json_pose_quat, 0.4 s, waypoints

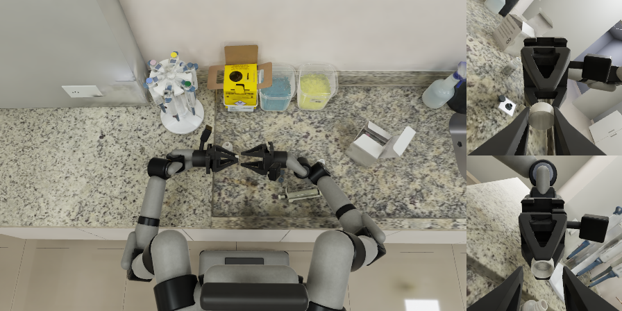R 403 10 156, 0 100 1, 71 -1 71, 36. L 406 40 152, 0 -100 0, -71 0 70, 22. Camera 15 27 1242, 35 2 -94, 1 -100 -1
{"right": {"position": [0.403, 0.010, 0.156], "rotation": [0.272, -0.270, -0.648, -0.658], "gripper": 0.036}, "left": {"position": [0.406, 0.040, 0.152], "rotation": [0.652, 0.653, -0.273, 0.271], "gripper": 0.022}}

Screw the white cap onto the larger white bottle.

{"right": {"position": [0.435, -0.019, 0.121], "rotation": [0.318, -0.377, -0.618, -0.612], "gripper": 0.037}, "left": {"position": [0.427, 0.047, 0.159], "rotation": [0.560, 0.733, -0.309, 0.231], "gripper": 0.011}}
